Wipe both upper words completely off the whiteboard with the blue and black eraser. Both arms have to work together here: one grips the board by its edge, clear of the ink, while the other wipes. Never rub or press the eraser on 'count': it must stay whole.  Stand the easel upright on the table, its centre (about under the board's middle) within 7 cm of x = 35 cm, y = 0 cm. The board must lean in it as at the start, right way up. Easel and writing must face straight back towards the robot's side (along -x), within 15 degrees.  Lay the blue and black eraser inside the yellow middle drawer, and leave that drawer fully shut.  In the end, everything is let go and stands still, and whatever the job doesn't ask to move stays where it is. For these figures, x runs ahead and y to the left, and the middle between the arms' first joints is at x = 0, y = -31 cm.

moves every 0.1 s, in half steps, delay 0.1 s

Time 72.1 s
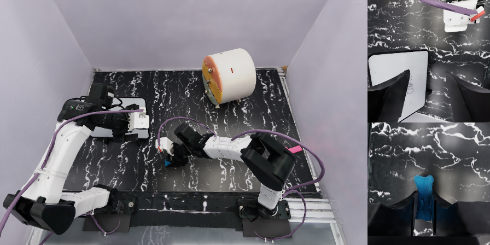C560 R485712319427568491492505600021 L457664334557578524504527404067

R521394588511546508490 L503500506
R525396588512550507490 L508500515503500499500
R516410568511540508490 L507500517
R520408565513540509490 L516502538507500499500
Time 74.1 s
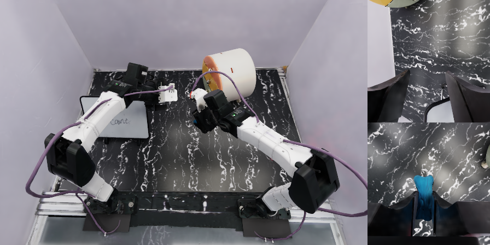C560 R518680352456573552575499566021 L480669376561567542503551414067

R549398535524540515490 L570506590524492493500
R546404529524536515490 L572506586525492491500
R539408528522534514490 L575508585525492491500
R536412526522530514490 L576508582526492489500
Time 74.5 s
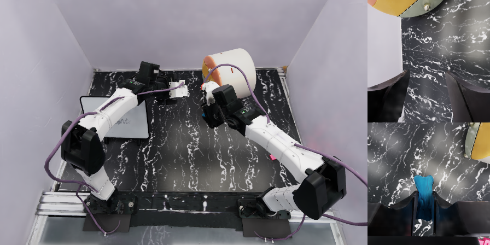C560 R527674355465572560585498552021 L490672387563562547505558419067

R525418525522526514490 L580508579524492488500
R520426522522520514490 L580508575525492486500
R512428520522516514490 L581508573525492486500
R506432519523512512490 L584510568526492485500
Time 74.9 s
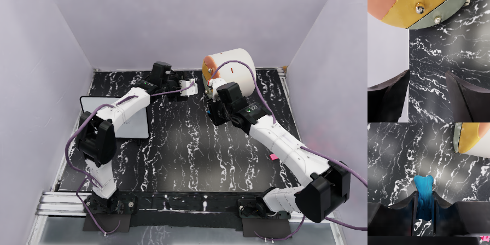C560 R531671355471572564590498543021 L501677396565555552507564424067

R500432521523510512490 L582510562526492482500
R496434520523508512490 L577508555525490484500
R496434520525506513490 L560500546522490485500
R496434520525504513490 L551494541519490485500
